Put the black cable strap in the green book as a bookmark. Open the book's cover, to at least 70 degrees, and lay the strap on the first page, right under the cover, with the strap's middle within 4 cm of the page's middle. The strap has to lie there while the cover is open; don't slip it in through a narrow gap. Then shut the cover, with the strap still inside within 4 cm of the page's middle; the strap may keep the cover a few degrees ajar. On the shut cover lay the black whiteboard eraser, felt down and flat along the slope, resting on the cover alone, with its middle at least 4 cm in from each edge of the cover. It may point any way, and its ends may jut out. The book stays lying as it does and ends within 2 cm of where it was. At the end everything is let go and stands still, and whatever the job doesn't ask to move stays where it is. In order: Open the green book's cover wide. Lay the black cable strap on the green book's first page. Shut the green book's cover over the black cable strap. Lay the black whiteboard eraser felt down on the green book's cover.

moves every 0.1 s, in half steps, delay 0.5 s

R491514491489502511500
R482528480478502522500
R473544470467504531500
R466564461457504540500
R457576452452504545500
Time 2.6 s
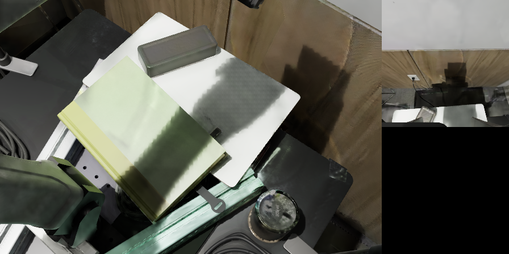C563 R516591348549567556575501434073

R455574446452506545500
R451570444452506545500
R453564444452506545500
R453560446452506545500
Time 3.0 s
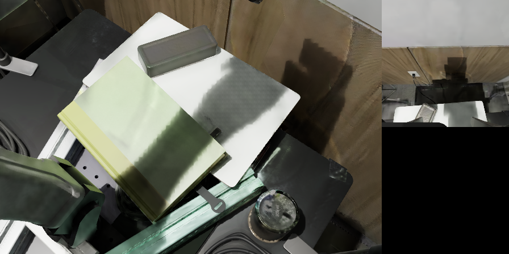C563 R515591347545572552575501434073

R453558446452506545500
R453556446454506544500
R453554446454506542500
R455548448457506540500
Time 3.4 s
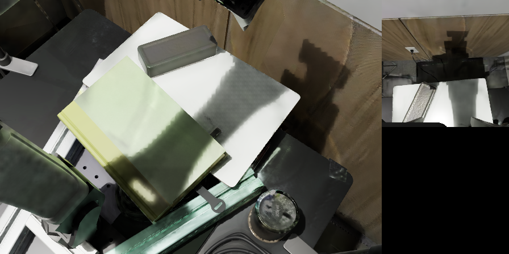C563 R511599343531588536574502432073

R460540453461506536500
R466530459467506531500
R475520470476504522500
R480516474480504520500
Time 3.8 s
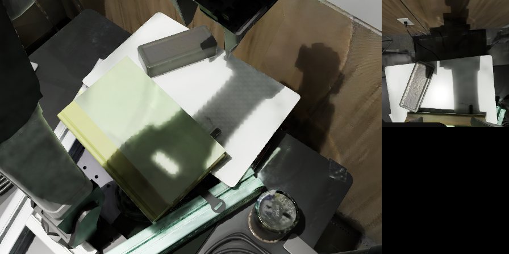C563 R506606337514598516572502431073

R482516476482504518500
R482518476480504520500
R482520478480504520500
R482520478480504520500
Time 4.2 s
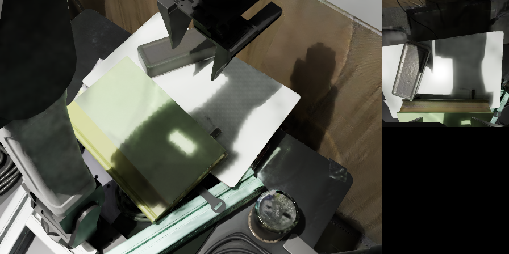C563 R501612332499600500571501429073

R482518480482504518500
R484514483485504515500
R487510487489504511500
R489506489491504509500
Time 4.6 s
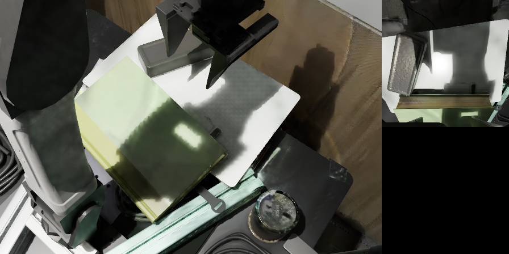C563 R500613330493600493570500429073

R491506489491502509500
R491506489491502509500
R491506489493502509500
R493506493495502507500
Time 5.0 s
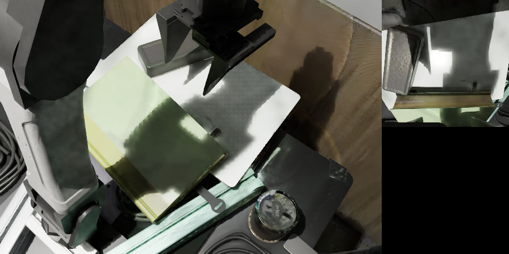C563 R499615329489599489570500428073

R495504494496502504500
R496502496
R496502498
hold
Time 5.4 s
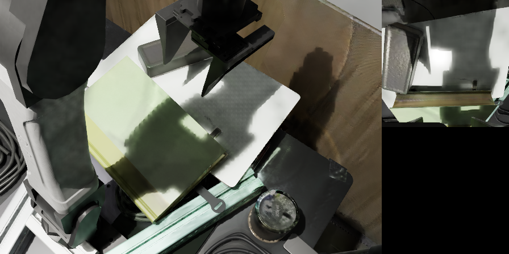C563 R498615328488598487569499428073

hold
hold
R500512502495500507460
R500524502491500511460
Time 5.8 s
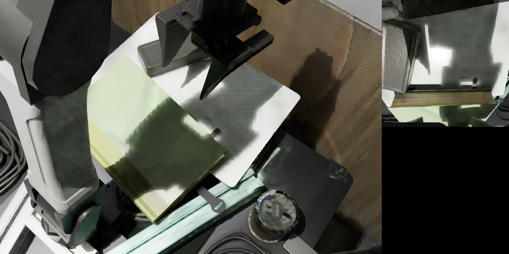C563 R498616328486598485569499428073

R501532506487500513460
R503532508489500513463
R503526510491500511484
R503524510491500511500
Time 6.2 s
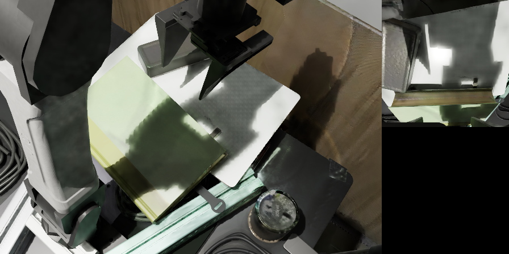C563 R498616328485598485569499427066

R503520506493500509500
R500518504493500509500
R498516500493500509500
R498514500495500507500
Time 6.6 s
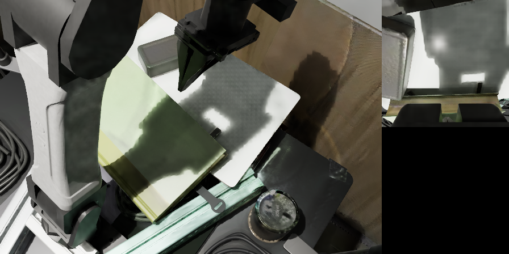C563 R497621328477595477569499427000

R498510500
R496504498498500502500
R493502495498500502500
R489500491
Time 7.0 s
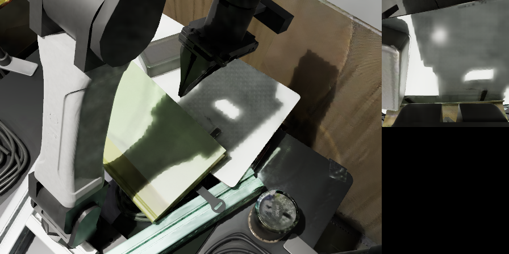C563 R497625328471591472568499427000

R485500485496500504500
R487500489
R491496493
R496496496
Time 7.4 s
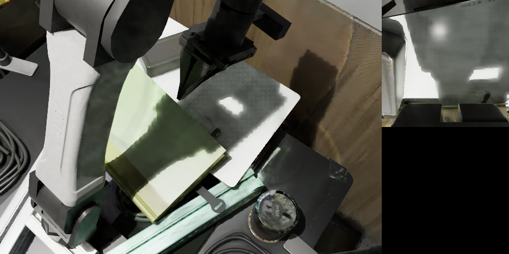C563 R496627328469590470568500427000

R496496496
R496496496
R496496496
R496496496
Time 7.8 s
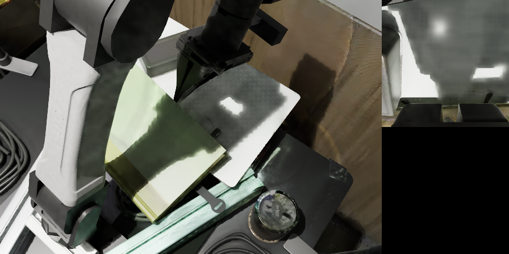C563 R495628326467589468568500427000

R498494496
R498494498
R498494498
R498494498
R498496498
hold
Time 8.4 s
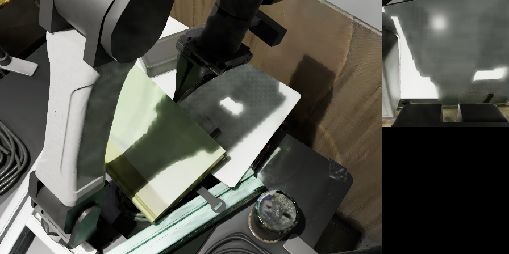C563 R495628326466589468568500427000

hold
hold
R498496498
R498492496500498498500
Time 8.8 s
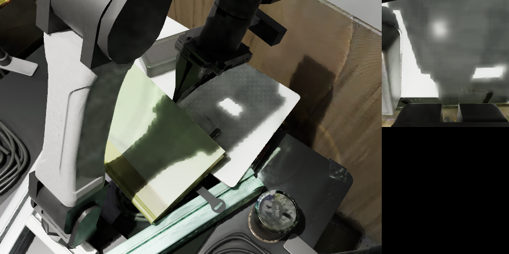C563 R495627326467589469568500427000

R495488494502498498500
R495484494504500496500
R495482492504500496500
R495482492503500494500
R493478491505500493500
R493474489507500491500
R491466487511500487500
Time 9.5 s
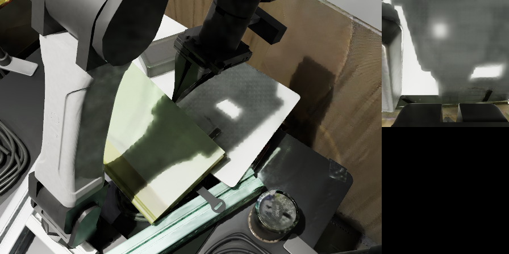C563 R494626326468590470568500427000

R486460483513500485500
R482454480514500481500
R480452476516500478500
R473452470518494476500
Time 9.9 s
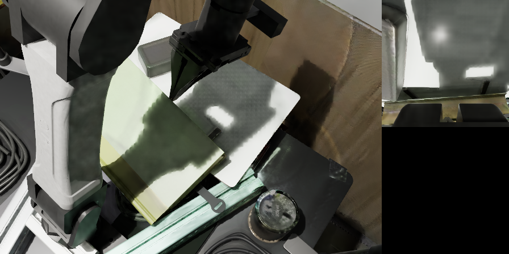C563 R494623325471592474568500427000

R469454467520488474500
R463460463522484474500
R464466461522480474500
R466474463520478476500
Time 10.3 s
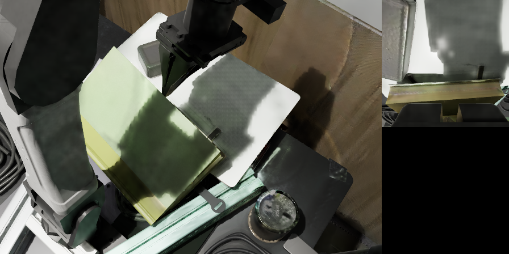C563 R491615322480596483568501426000

R471482467518478476500
R477488472518476478500
R482492476518478478500
R493496487512482483500
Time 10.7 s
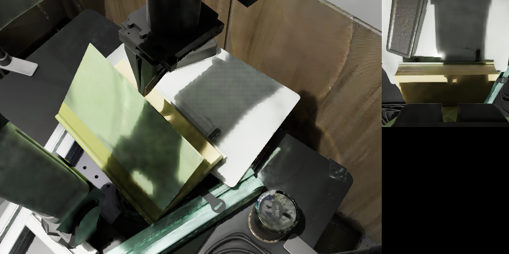C563 R484607316494600497571502429000

R495498490511486485500
R499500494509488487500
R499500494511490487500
R502498498509492487500
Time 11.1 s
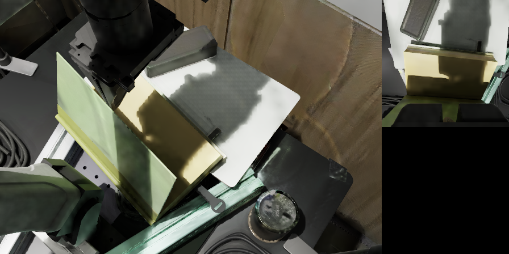C563 R477602309505599509578502437000

R502498500509492487500
R502500500507492489500
R502500498509492489500
R502500498509492489500
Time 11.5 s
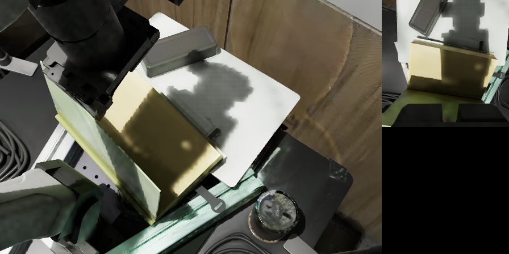C563 R473602306510598518581502442000

R506500503505494491500
R509500507501494494500
R513500511500496496500
R513500511500496496500
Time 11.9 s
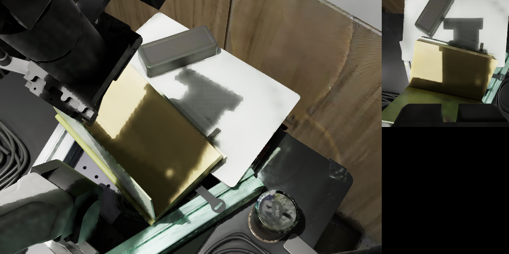C563 R471601304514596525583502445000

R513500511
R511500511
R511500511
R511500511
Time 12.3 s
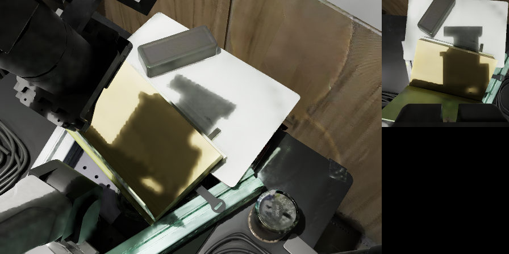C563 R470601303516594529584502446000

R509500509
R507500505
R504500502
hold
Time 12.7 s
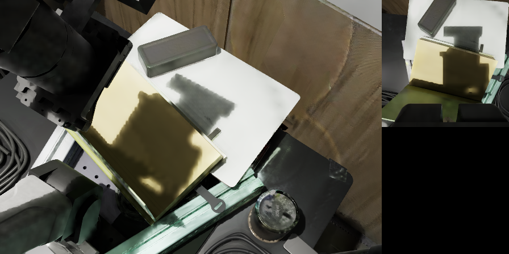C563 R471601303516594529585502447000

hold
hold
hold
R511500511498516504528
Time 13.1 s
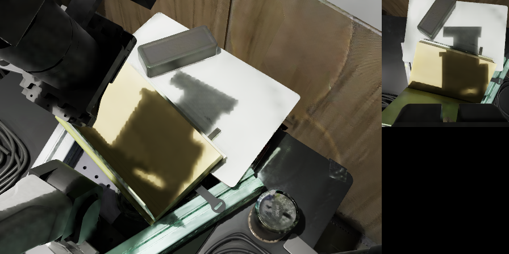C563 R472601304517594529585501447000

R524500522499532506528
R535500527499544510524
R543498528501552510500
R544496520505554508500
R543494514507552505500
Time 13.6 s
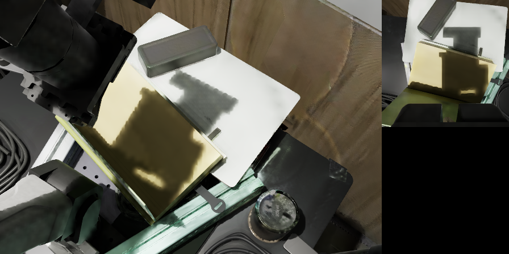C563 R472601304517594529585501448002

R543496508507552505500
R543496504507552507500
R544498500507552507500
R544498498507552507500
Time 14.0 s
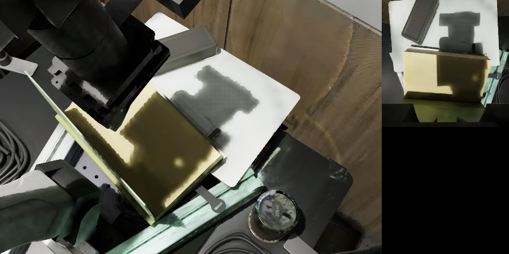C563 R477603306516597520573502432029

R544500496507550505500
R544500498507550505500
R544502498507550507500
R544506496507550507500
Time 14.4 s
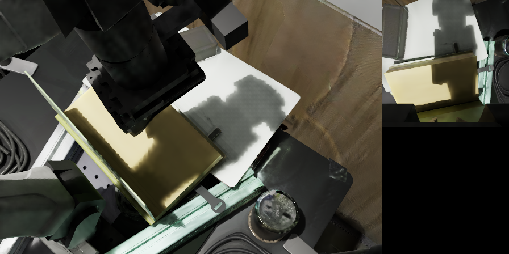C563 R483605305516598513551504414028

R542508496507550505500
R540510496507552505500
R538516497507552505500
R536522495505554508500
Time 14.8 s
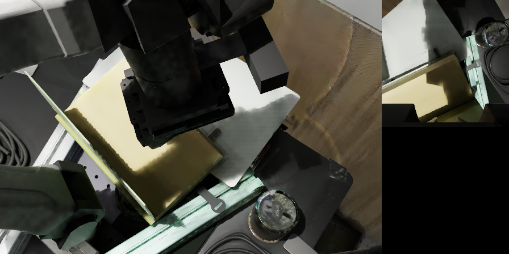C563 R490608303514599508526504404028

R532528493505554508500
R527534489503554510500
R525540488503554510500
R525542488501554510500
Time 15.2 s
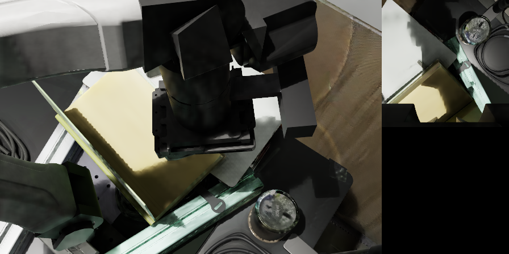C563 R495611300510599504501504400028

R523540488501552508500
R523534490501548506500
R521528492500542504500
R516518497500528502500
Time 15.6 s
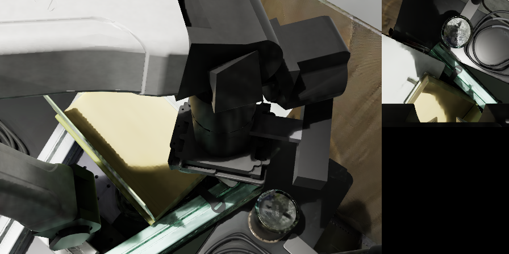C563 R500616297506600502475503403028

R514516497500524502500
R512514497500522502500
R509516493500524504500
R509518493501524506500
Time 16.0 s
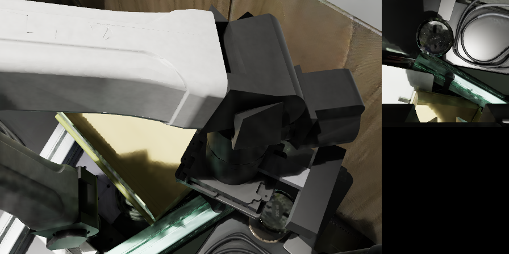C563 R502622295501600501453501412028

R509518493500524504500
R510516495500522504500
R506510497500516502500
R504504498500512502500
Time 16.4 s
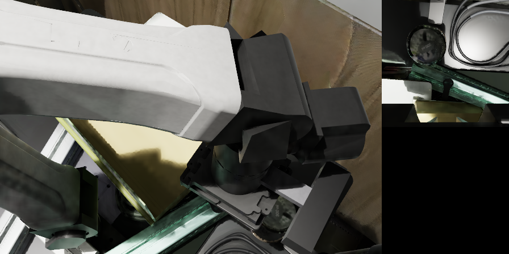C563 R504624295500600500444500417028

R502502500500508502500
R502502500500506502500
hold
hold
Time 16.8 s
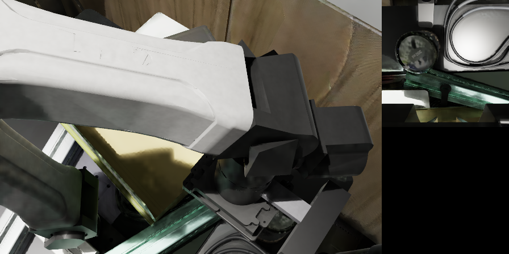C563 R505627293498600500437499423028

hold
hold
hold
hold
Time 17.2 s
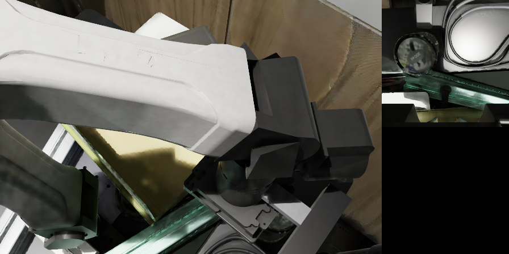C563 R505627293498600500435499424028

hold
R504516500500504500500
R506530499
R506540499500506500500
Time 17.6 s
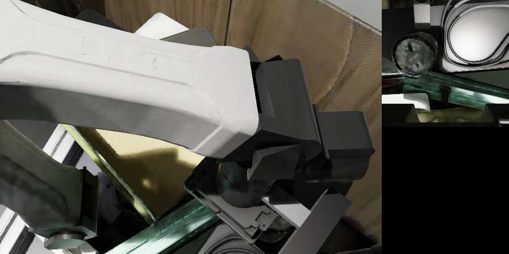C563 R505628293497600500434498425028

R506538499
R510528499500504496500
R510522501
R508520501
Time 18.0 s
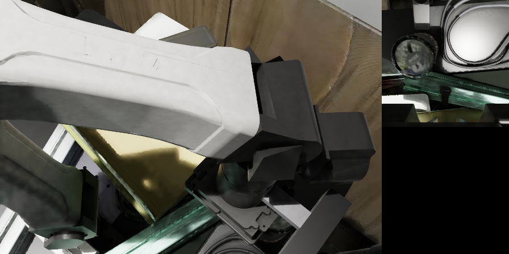C563 R505628293497600500433498426028

R504522500
R502522500
R502522500
R502518500
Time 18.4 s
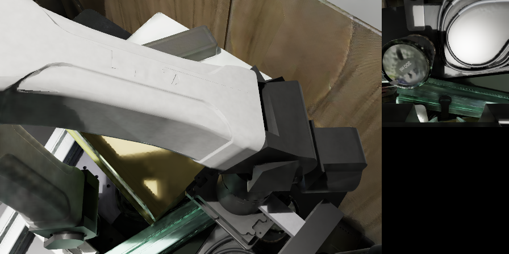C563 R506634293496600500431497428028

R502512500
R502510500
R500510500
R502510500
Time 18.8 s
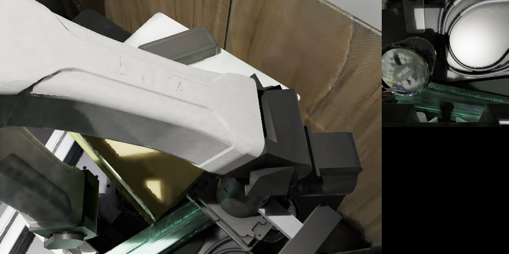C563 R506637293497600500431498428028

R500510500
R500510500
R502510500
R502510500
R500510500
R500510500
R502510500
R502510500
R500510500
R500510500500500500481
R502510500500500500481
R496510498498500502491
R491510495
R491510495
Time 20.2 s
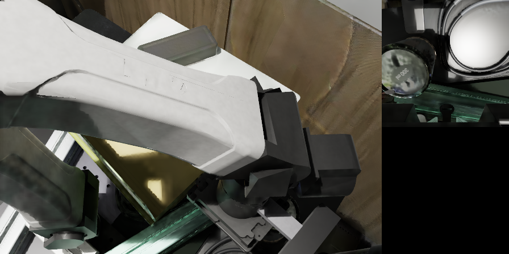C563 R506637293497600500431498428028

R491510495
R493500493498490502500
R495490490498478502500
R497488490496464502500
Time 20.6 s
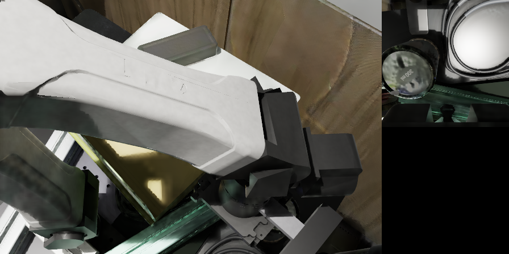C563 R507637294499600502430500428011

R499484490496452502500
R501482490496446502500
R503480490498442500500
R504478496500438500500
R506478499500438498500
R506478499502436498500
R508480499502438500500
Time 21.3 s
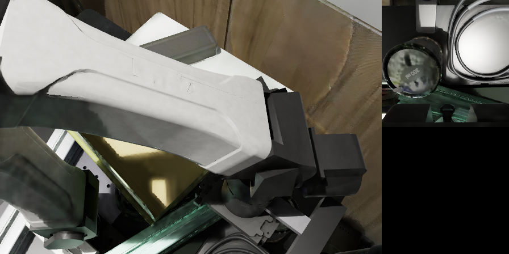C563 R507637293497600501440499420011

R508470499502438500500
R508460501502438500500
R504430504502442498500
R500404504502448498500
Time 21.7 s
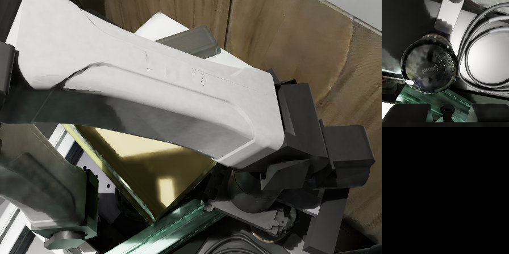C563 R507636291497600500463498407011

R498420502502462500500
R492442503502476500500
R484468501500484502500
R484478503500490502500
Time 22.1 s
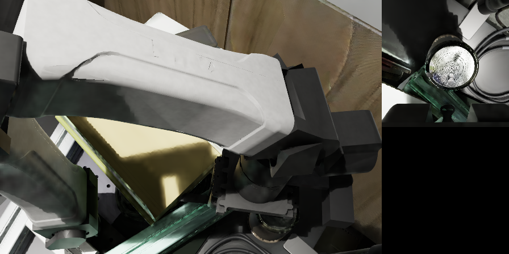C563 R508634291497600499490499401011

R492480505502492498500
R496480504502492498500
R500482504502494496500
R503486506502496496500
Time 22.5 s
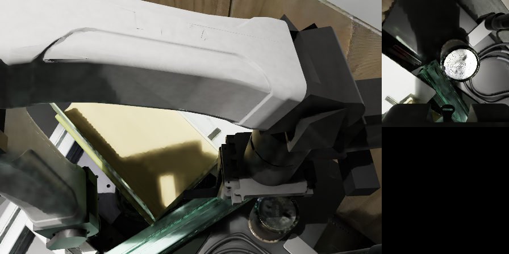C563 R510625291497600499505499400011

R504492504
R502498502
hold
hold
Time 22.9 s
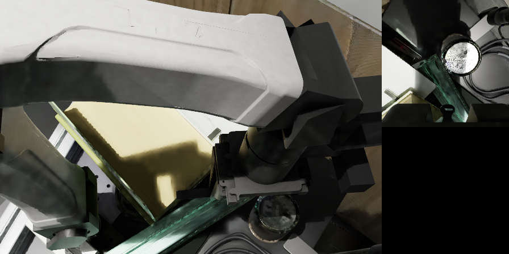C563 R508624290495600499508499400011

hold
R482494518502516500500
R461486534502532500500
R444484545500546500500
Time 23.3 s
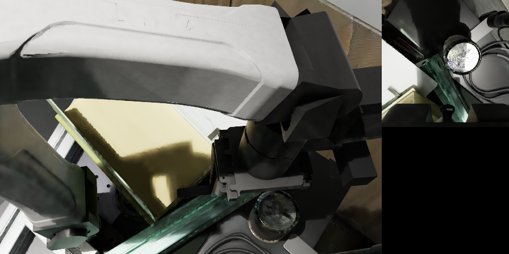C563 R508623291497600499510499400011

R430488549500556504500
R426500547501562510500
R430506547499566512500
R436508548499566512500
R440508548499566510500
R442510545499568508500
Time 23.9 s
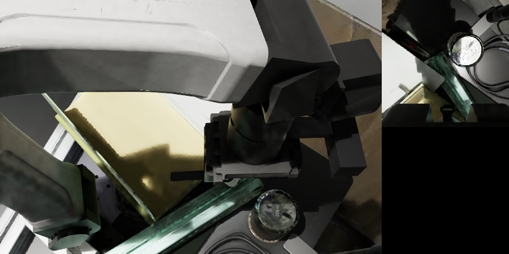C563 R505619296502600500499500400011

R442510545499568508500
R446516541499566508500
R453522534499562508500
R464524525499552508500
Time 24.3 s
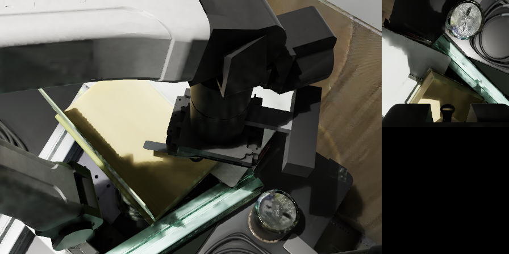C563 R496618303501600500473500404011

R474528518497542508500
R483530514499532508500
R487532509499526506500
R491532509498522504500
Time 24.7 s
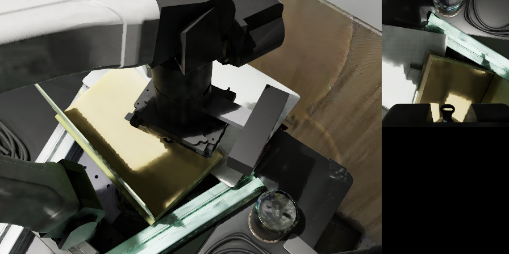C563 R488618311501600500449501414011

R493526509500516502500
R497526508500512502500
R496528504500510502500
R496528504500508502500
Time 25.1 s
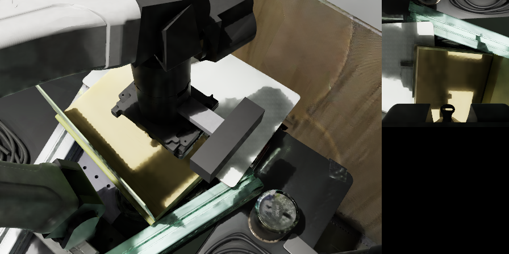C563 R484621314499600499435499424011

R496524502
R498516502
R498514502
R496514502
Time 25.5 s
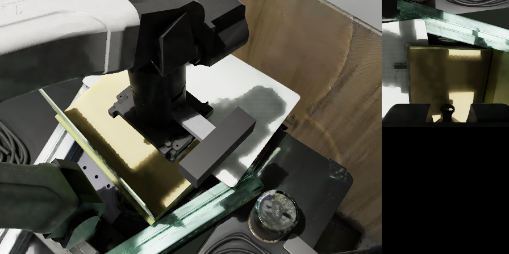C563 R484623314499600499431498428011

R496512500
R496510500
R498506500
hold
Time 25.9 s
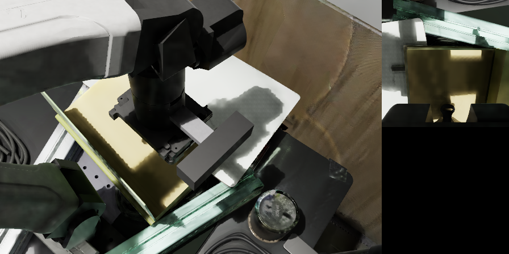C563 R484625315499600499430498429011

hold
hold
hold
R500500500500500500513
